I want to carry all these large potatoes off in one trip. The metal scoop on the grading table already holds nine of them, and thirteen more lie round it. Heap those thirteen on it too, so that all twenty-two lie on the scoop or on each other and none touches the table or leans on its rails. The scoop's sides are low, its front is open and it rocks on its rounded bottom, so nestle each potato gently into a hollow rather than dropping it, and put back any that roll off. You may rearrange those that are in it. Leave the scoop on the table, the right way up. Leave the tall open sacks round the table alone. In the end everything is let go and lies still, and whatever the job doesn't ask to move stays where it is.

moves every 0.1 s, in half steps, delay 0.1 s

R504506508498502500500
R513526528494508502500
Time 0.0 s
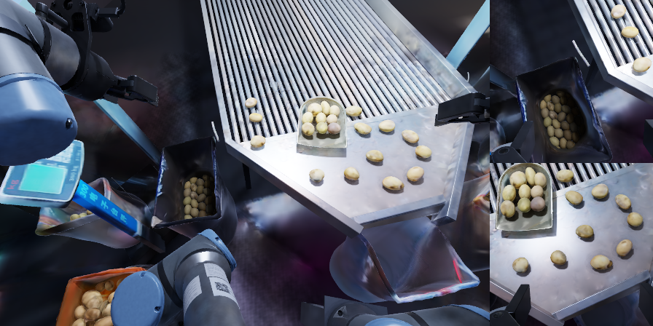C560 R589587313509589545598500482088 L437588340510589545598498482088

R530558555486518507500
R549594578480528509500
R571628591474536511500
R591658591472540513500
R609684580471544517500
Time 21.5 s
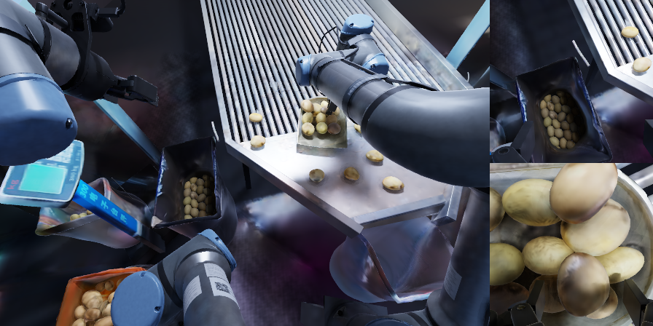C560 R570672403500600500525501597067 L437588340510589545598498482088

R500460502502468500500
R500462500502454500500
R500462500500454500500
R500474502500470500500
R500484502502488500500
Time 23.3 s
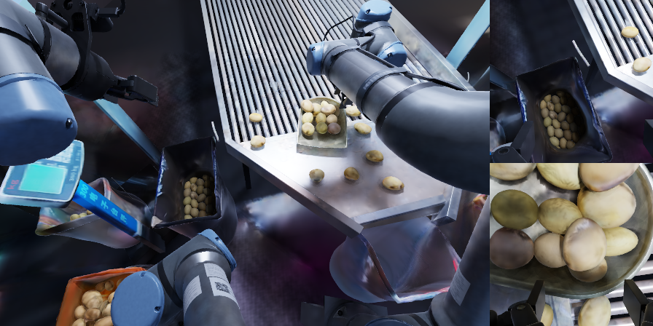C560 R583665401500600501496499600067 L437588340510589545598498482088

R767526412
R687520427
R589508463
R522502489
hold
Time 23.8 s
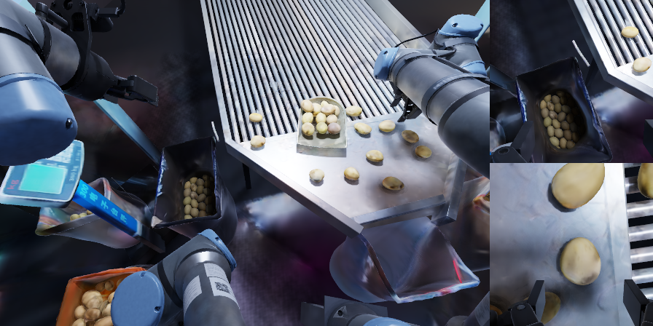C560 R626669387500600500496499600067 L437588340510589545598498482088

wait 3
R500540504498494500500
R500612504498482500500
R500644500498476500500
R498598496498484500500
R500532498
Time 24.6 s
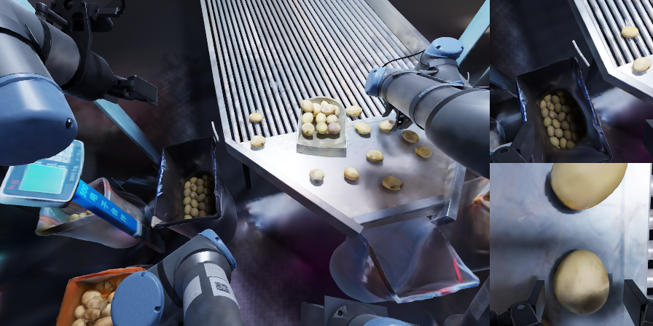C560 R626685388499600500487500599067 L437588340510589545598498482088

R500504498
R500504500
R500504500
R500504500
hold
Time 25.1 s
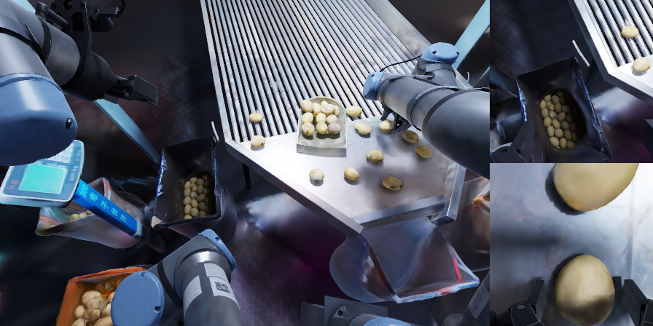C560 R626687387499600499486500599067 L437588340510589545598498482088

hold
hold
R500500500500500500460
R500500500500500500460
R500500500500500500460
R500498500500500500460
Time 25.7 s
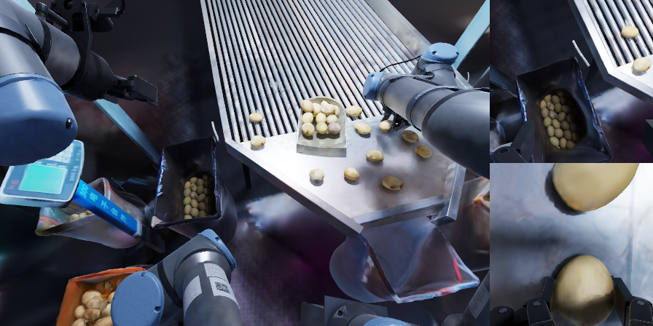C560 R626687387500600499486501599049 L437588340510589545598498482088

R500488500500500500460
R500476500500500500460
R500464500502500500460
R500460502
R500462502
